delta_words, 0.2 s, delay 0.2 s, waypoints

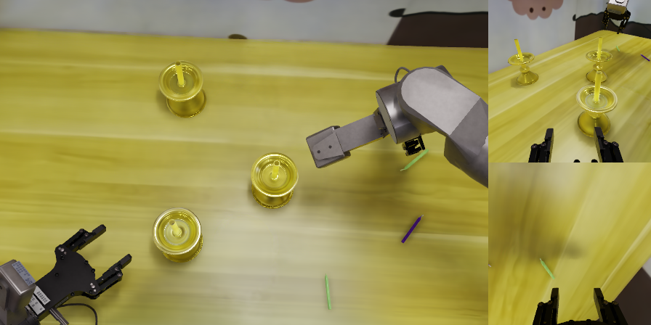R 247 875 361, 19 95 26, -31 -20 93, 45. L -196 883 175, 71 25 66, 68 1 -73, 52. Camera 971, 0 94 33, 100 0 0

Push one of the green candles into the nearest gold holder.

R right 39 down 36 near 20 tipnear 6 ccw 15 tipright 11 close 1 L right 39 down 32 near 17 cw 4 tipright 1 close 1
